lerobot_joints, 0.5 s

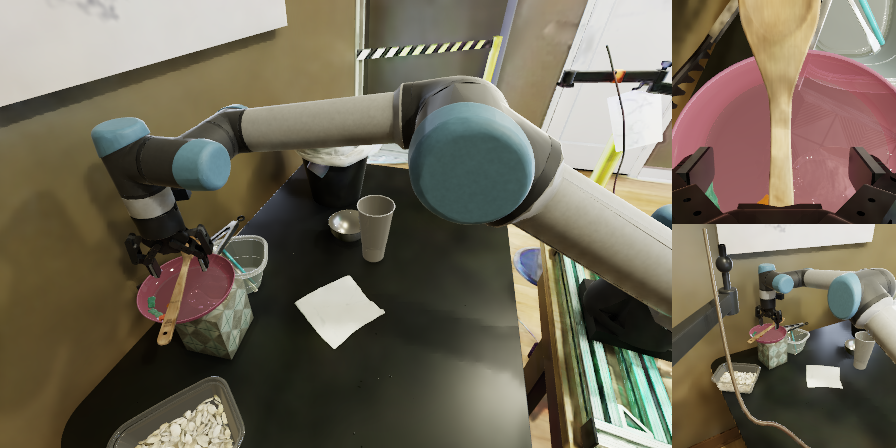R joints -172 -28 36 -98 -90 65, 834 257 172, 0 0 -100, -84 -54 0, 85. Camera 346 562 637, 33 -73 -60, -92 -39 -3
{"j1.pos": -171.7, "j2.pos": -27.6, "j3.pos": 36.1, "j4.pos": -98.2, "j5.pos": -90.0, "j6.pos": 65.5, "grip.pos": 100}

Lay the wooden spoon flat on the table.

{"j1.pos": -171.7, "j2.pos": -27.5, "j3.pos": 35.9, "j4.pos": -98.1, "j5.pos": -90.0, "j6.pos": 65.5, "grip.pos": 100}
